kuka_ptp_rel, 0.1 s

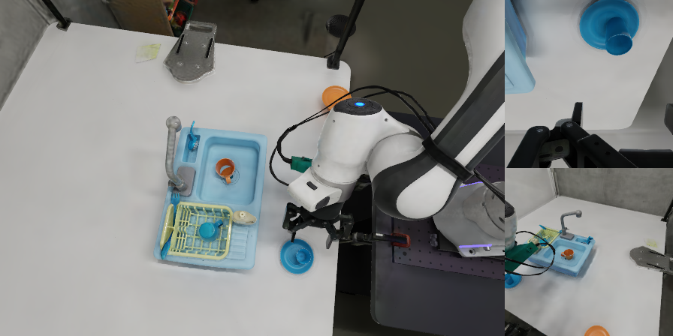R joints -79 39 68 -157 -11 165 -89, 384 122 185, 0 57 -82, -100 3 2, 80. Camera 513 174 829, 5 -31 -95, -99 -15 0

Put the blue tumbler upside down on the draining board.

PTP_REL {A1 2.57, A2 1.15, A3 -3.21, A4 0.51, A5 -0.57, A6 1.53, A7 -0.64}
GRIP(79.9)
